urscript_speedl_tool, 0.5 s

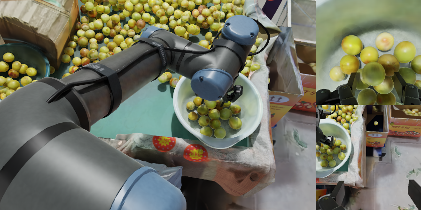R 396 347 187, 4 89 46, 100 0 -9, 88. L 182 700 409, 0 100 0, 98 0 -21, 55. Camera 757, 1 87 49, 100 -1 0

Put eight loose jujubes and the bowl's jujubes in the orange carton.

speedl(in_tool([0.000, 0.000, 0.000, 0.00, 0.00, 0.00]), a=5) # right
rq_move(0) # right
speedl(in_tool([0.007, -0.101, -0.116, 0.00, 0.00, -0.02]), a=5) # left
rq_move(92) # left
